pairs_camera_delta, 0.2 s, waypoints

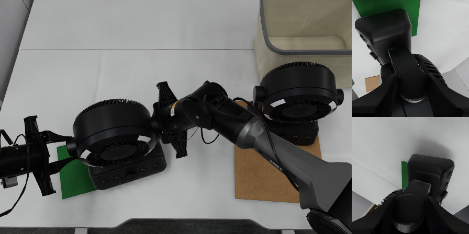R -36 20 719, -39 19 90, 26 96 -9, 40. L -245 73 694, 54 -9 84, -26 -96 6, 38. Camera 854, -2 -45 -89

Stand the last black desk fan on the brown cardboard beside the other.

R: position x=+38 y=+10 z=-1 rotation rx=+0.1 ry=+1.6 rz=+3.2 grip=-20 | L: position x=+35 y=-1 z=+3 rotation rx=+0.1 ry=+0.8 rz=+2.5 grip=-19
